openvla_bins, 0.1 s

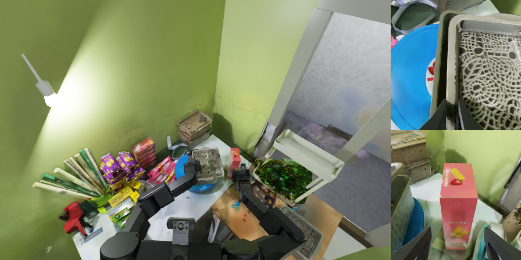R 274 246 1225, -1 -46 89, 100 0 1, 58. L -9 229 1247, 10 3 99, 97 -23 -9, 12. Camera 1290, 1 -68 -73

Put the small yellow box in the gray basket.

128 128 128 128 128 128 149 128 127 128 129 128 128 0
